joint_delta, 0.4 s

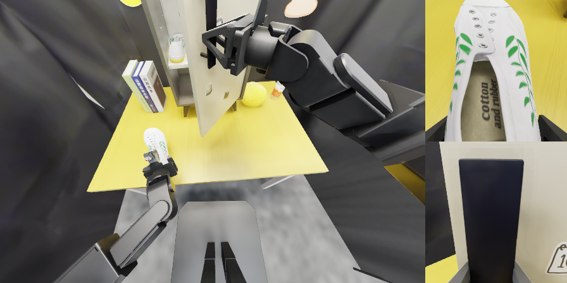R joints -58 31 58 -125 -62 -24 29, 531 24 502, 57 82 0, 82 -57 0, 28. L joints -13 -23 -37 114 11 66 -28, 417 250 115, 80 35 -49, 41 -91 0, 65. Torso joints 40. Base. Camera 220 26 601, 51 0 -86, -2 -100 -1

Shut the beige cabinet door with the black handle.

R528604448487408634454472 L500500500500500500500459
